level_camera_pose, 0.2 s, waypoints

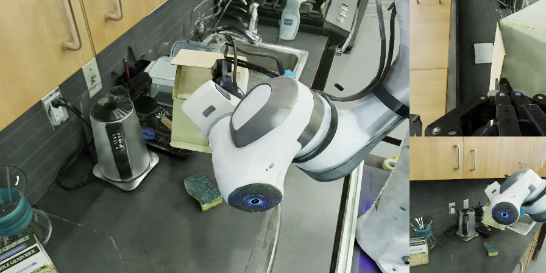R 26 384 594, -10 8 99, -3 100 -9, 2. Camera 801, 0 69 72, 100 0 0
R506596399490508599497600491002

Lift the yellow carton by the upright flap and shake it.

R505596396489515598497599485000
